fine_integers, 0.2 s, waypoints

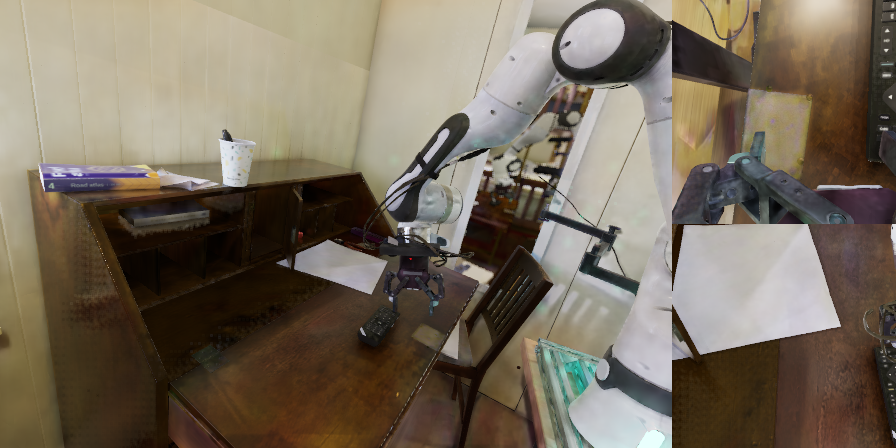R 374 -164 29, -26 35 -90, 96 -4 -29, 88. Camera 341 588 474, 33 -89 -32, -91 -39 16
37378,-16426,2882,-19886,-18209,-618,8780

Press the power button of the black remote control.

37177,-16312,2267,-19868,-18178,-622,8780
